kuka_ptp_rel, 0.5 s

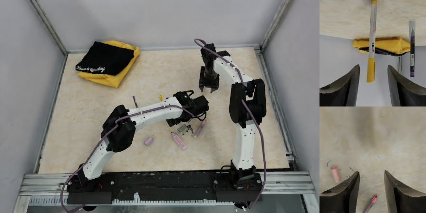R joints 12 121 99 -55 7 21, 424 -220 69, 24 -5 -97, -18 -98 1, 36. L joints -62 130 112 -75 -38 79, 319 -13 119, 53 31 -79, -58 81 -7, 40. Camera -162 -26 962, 49 4 -87, 0 -100 -4

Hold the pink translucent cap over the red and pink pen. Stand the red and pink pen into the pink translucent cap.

R: PTP_REL {A1 0.10, A2 0.01, A3 -0.01, A4 -0.01, A5 0.02, A6 0.10}
R: GRIP(36.7)
L: PTP_REL {A1 -0.04, A2 0.07, A3 0.27, A4 -0.43, A5 0.01, A6 -0.27}
L: GRIP(41.2)
